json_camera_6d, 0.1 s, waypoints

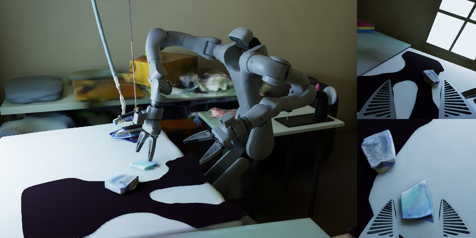R -165 170 1761, -25 95 17, -55 -28 78, 111. L 62 132 1521, -87 45 -22, -47 -58 67, 119. Base. Camera 820, 0 -94 -34
{"right": {"position": [-0.165, 0.170, 1.761], "rotation": [-0.795, -0.106, -0.597, -0.551, -0.284, 0.785], "gripper": 0.111}, "left": {"position": [0.062, 0.132, 1.521], "rotation": [-0.176, -0.683, -0.709, -0.469, -0.575, 0.670], "gripper": 0.119}, "base": [0.000, 0.000, 0.000]}

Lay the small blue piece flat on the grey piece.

{"right": {"position": [-0.166, 0.172, 1.760], "rotation": [-0.757, -0.090, -0.647, -0.607, -0.269, 0.748], "gripper": 0.113}, "left": {"position": [0.062, 0.132, 1.521], "rotation": [-0.175, -0.683, -0.709, -0.469, -0.576, 0.670], "gripper": 0.119}, "base": [0.000, 0.000, 0.001]}
